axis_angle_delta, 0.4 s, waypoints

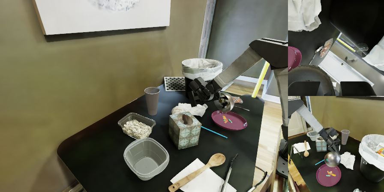R 335 -223 173, 10 -92 -38, 54 -27 80, 4. Camera 138 604 546, 62 -63 -46, -72 -69 -3

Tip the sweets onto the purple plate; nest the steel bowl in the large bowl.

position: 1.1 3.0 2.5; rotation: 0.95 -0.26 -0.18 17.3; gripper: 0.0
